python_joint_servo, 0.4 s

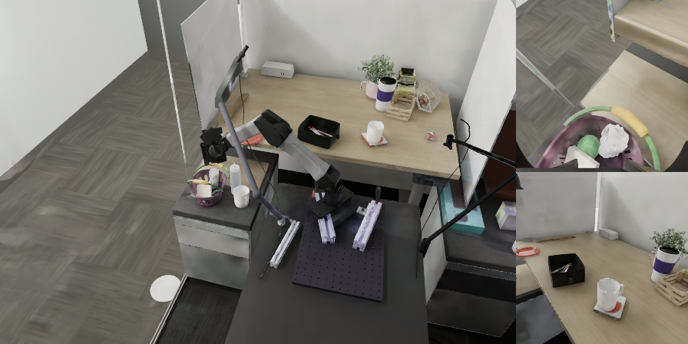R joints 22 147 107 -9 24 33, 570 181 172, 71 -14 -69, -29 -95 -10, 53. Camera -665 928 1354, 58 -48 -66, -65 -76 -1
arm.servo_j([0.385, 2.559, 1.859, -0.154, 0.413, 0.570])
arm.gripper.move(0.053)

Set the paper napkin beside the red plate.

arm.servo_j([0.408, 2.696, 2.086, -0.382, 0.637, 0.963])
arm.gripper.move(0.060)
